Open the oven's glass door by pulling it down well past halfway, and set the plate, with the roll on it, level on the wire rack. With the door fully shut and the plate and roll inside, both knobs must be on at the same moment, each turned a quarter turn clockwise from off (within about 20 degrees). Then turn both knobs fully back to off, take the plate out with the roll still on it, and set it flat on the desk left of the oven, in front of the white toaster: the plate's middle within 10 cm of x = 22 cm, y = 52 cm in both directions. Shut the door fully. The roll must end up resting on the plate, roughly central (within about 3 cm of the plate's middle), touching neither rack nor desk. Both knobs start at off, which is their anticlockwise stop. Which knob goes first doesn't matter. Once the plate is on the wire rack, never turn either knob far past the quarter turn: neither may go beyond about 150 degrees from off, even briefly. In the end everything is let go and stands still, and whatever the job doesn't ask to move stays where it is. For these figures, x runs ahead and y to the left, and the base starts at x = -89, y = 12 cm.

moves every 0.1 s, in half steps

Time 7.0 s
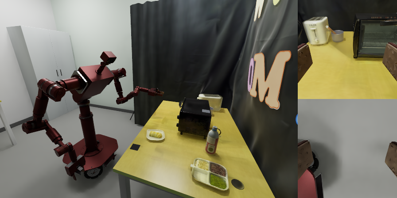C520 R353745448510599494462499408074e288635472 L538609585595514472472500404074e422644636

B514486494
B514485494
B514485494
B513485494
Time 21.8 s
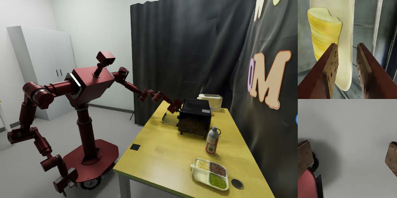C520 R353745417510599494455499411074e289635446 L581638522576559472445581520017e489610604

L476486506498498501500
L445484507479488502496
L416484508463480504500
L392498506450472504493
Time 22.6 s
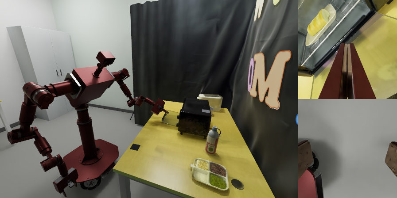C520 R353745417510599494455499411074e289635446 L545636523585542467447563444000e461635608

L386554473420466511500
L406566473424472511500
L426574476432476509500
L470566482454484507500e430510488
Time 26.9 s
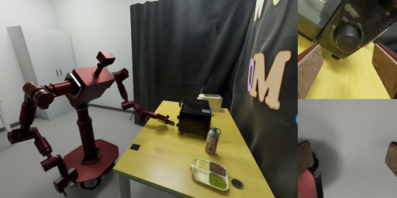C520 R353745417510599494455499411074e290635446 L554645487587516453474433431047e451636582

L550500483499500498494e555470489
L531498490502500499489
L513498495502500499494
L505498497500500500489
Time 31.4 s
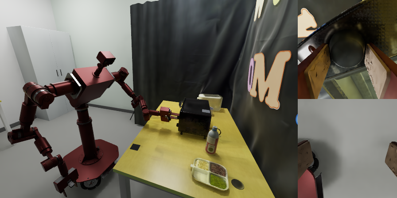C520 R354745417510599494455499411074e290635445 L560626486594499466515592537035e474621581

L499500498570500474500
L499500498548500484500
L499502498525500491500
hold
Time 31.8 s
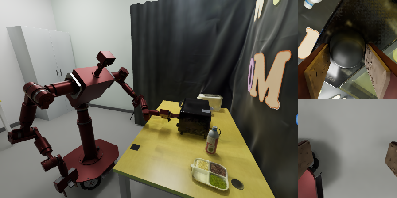C520 R354745417510599494455499411074e290635445 L560625486594499465526567569035e476619581

hold
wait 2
L499502498478502509500
L499504498456502519500
L496504497429500528500
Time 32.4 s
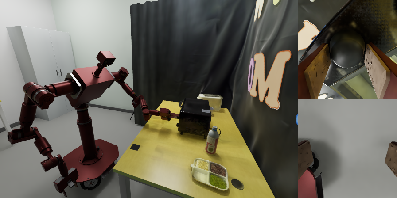C520 R354745417510599494455499411074e290635445 L560626486594499465519585549035e475620581

L496504497404500537500
L498504496398500538500
L498500496398500538500
L496502497400500537500
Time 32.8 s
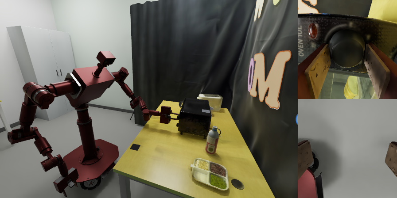C520 R354745417510599494455499411074e290635445 L560627486594500465490595472035e471623580

L497502499400500537500
L498500496423502529500
L499500498449500520500
L497500499475500509500
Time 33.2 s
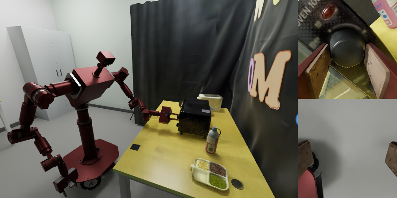C520 R353745417510599494455499411074e290635446 L560628486594501465473565429034e469625579

hold
hold
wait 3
L497500499
L484504504501498502518
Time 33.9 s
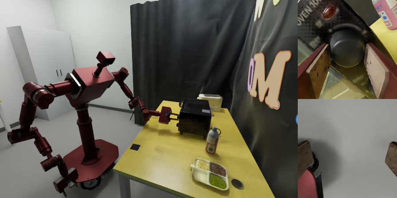C520 R353745417510599494455499411074e290635446 L559627486594500465473565429040e468625579

L473508510501498502518
L472536511509492504505
L476562510518486509500
L493572499520484512500
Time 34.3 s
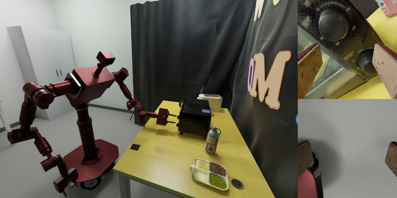C520 R353745417510599494455499411074e290635446 L555633488596505471475568431052e464627578

L510574493520484512500
L521544489513490507494
L527518486506496503494
L519506490503498501489
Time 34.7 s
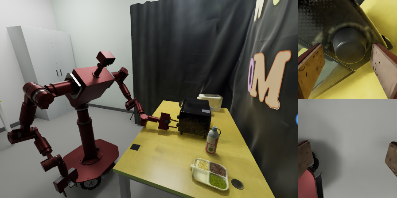C520 R353745417510599494455499411074e290635446 L559645487597514480476574437043e463623567

L512500496500498500489
L504500498500500500489e511492499
L499500498500500500489e511494503
L501500502500500500489
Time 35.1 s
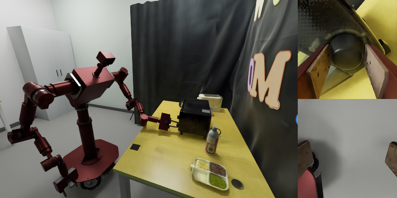C520 R353745417510599494455499411074e290635446 L559645485597514480476574437033e464621565

L500500500500500500494
L500502500500500500494
L500500500500500500494
L500500500480500509504
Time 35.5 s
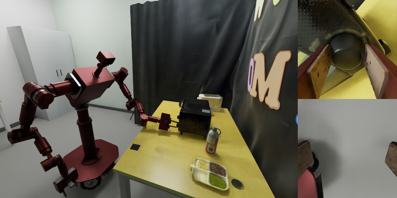C520 R353745417510599494455499411074e290635446 L559645485597515480475571434033e464621566

L501500502457500516500
L501502502428500527500
L500502500403500535500
L502502504398500538500
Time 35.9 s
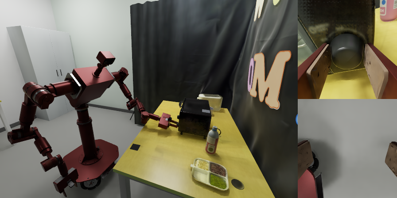C520 R353745417510599494455499411074e290635446 L559645485593521468465513407033e465625574

L501500502398500538500
L501502502398500538500
L498502501400502537500
L498502501426502528500
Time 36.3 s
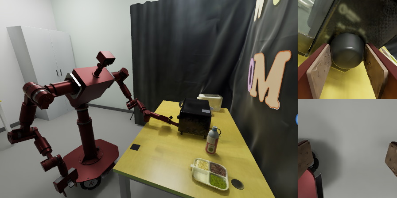C520 R353745417510599494455499411074e290635446 L559645485587517453473436428033e464630583

L501502502450500517500
L500500500475500509500
hold
hold
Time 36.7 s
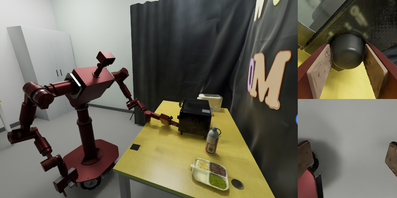C520 R353745417510599494455499411074e290635446 L559645485586514450477424439032e463631585

hold
L498500501
L496500502
L480496509502500499518
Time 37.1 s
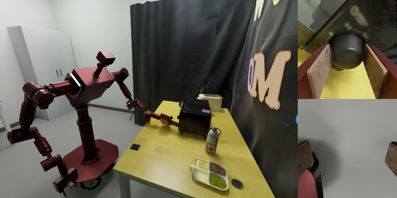C520 R353745417510599494455499411074e289635446 L558644485586514450477424439039e463631585

L465490514504500498518
L462480531523498488500
L465468546542498477500
L481460558563496466500
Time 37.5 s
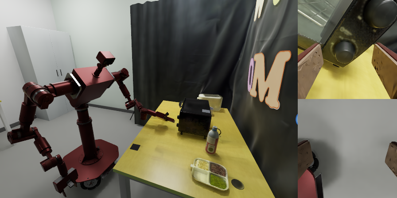C520 R353745417510599494455499411074e289635446 L552638493588513455468446422050e460635592

L496454565580496455500
L505452565585498452500
L508450566588496453500e518494542
L516454560589498455500e523490542
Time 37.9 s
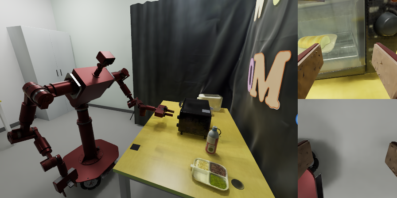C520 R353745417510599494455499411074e289635446 L553628507593507464464521409050e464633601

L521458557591502458500
L527460554592502460495
L532460551593502462495
L534460547591502463500
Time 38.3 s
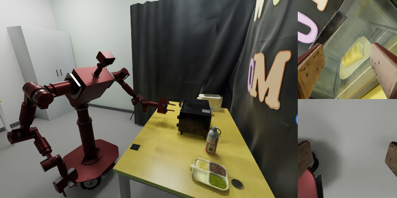C520 R353745417510599494455499411074e289635446 L559619518594502466480585451046e474626612

L535462549591502463500
L543470534573502470494
L551476518552502479494
L548486501527502488489e520480499
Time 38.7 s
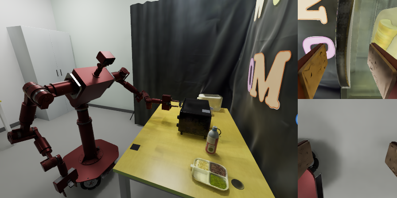C520 R353745417510599494455499411074e289635446 L569613525594500465499600498038e482617619

L546494489507500496489e510492481
L528500489502500499489
L511500492500502500489
L505500497502500499489
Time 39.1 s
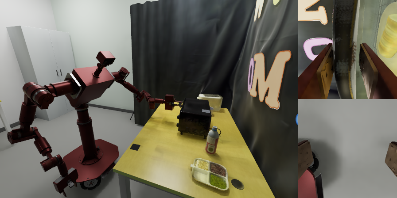C520 R353745417510599494455499411074e290635446 L574613524594500465500600500023e484616617

L500500500500500500489
L497502499501500502489
L499502498501500502494
L499500498500500500494
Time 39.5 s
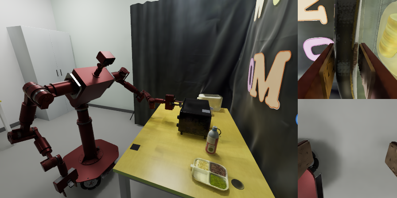C520 R353745417510599494455499411074e290635446 L574613523594500466500600500021e484616617

L500502500500500500494
L499502498500500500504
L488502502501500502508
L477502508
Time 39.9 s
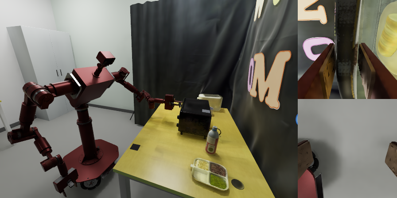C520 R353745417510599494455499411074e290635446 L573613524594501466499600500021e483616618

L454510515502502504500
L435516523502502508500
L428528527503500510500
L427538530503500510500
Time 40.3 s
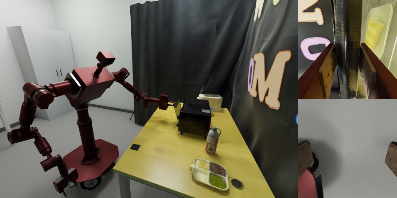C520 R353745417510599494455499411074e290635446 L559617528593506465494600502022e478620624

L430548530505500509500
L433554527504498507508
L440552523503500510514e459526522
L447552519504500512507
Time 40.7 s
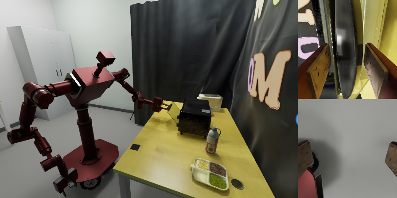C520 R353745417510599494455499411074e289635446 L546626533593513465488599504033e471624630

L458546515504500512511
L466538513505500513511
L478542510507500517508
L488546504508500519506
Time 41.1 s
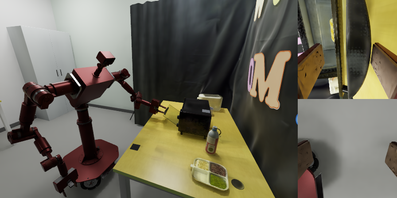C520 R353745417510599494455499411074e289635446 L538637536590526465476597509048e467626632

L496552502507500521500
L500554500507500521500
L502550499508500519500
L504546498507500517500
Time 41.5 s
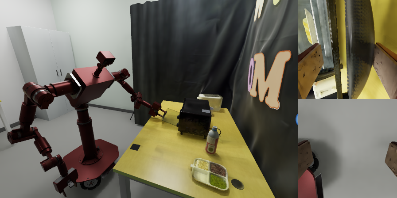C520 R353745417510599494455499411074e289635446 L538649536585542468461591515050e468626631

L504532500505498513500
L504520500503498510500
L502508499
hold
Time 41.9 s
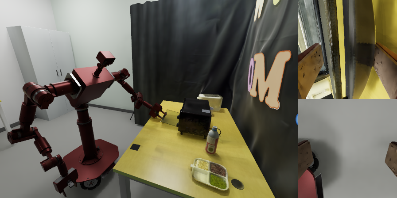C520 R353745417510599494455499411074e289635446 L539653536582547469455588516050e469626630

hold
hold
L488492504
L475484509
L477456512500500500489
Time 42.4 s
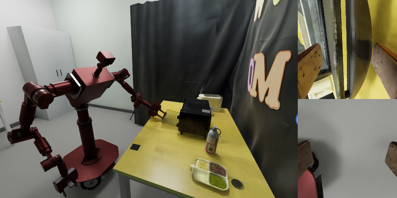C520 R353745417510599494455499411074e290635446 L535649537582547469456588516046e469626630

L483432511500502500489
L529432498501500502483
L570438483503500505485
L602456466502500508489
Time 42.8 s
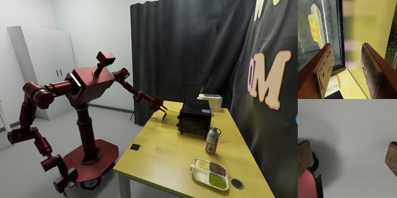C520 R353745417510599494455499411074e290635445 L545637537581550470453587518024e477620627

L620478457502500508492e556466439
L619482455502500508490e550464435
L613484456502500508491
L582486468501500506495
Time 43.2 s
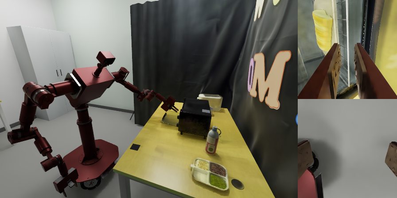C520 R353745417510599494455499411074e290635446 L569633528578555471448583520011e487613614

L551488477
L526496489
L505498497
hold
